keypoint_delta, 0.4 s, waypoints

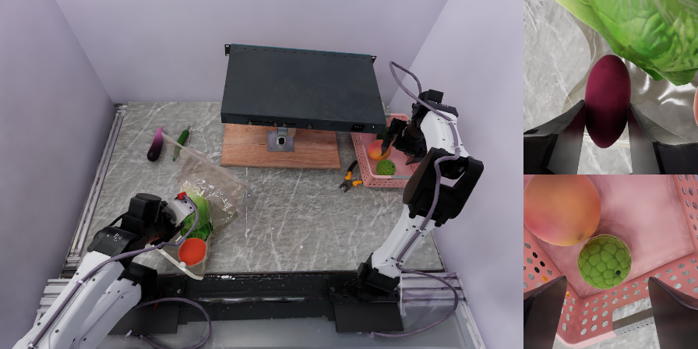R 466 746 531, 15 94 30, 89 0 -46, 77. L -269 784 286, 15 82 55, 69 31 -66, 39. Camera 855, 2 86 52, 100 -2 0

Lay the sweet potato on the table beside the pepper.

R494466490495501498504501496 L500451486469492521523517469
